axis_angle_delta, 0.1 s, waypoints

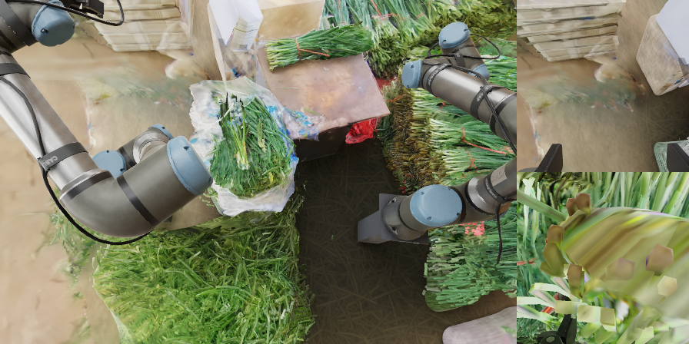R 484 -659 123, 7 -58 -81, 99 12 0, 69. L 366 536 430, 47 2 -88, 2 -100 -1, 87. Camera -248 19 1099, 32 2 -95, 10 -99 1

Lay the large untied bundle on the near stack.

right position: 0.1 0.0 -2.6; rotation: -0.20 -0.01 -0.98 0.2; gripper: 3.0
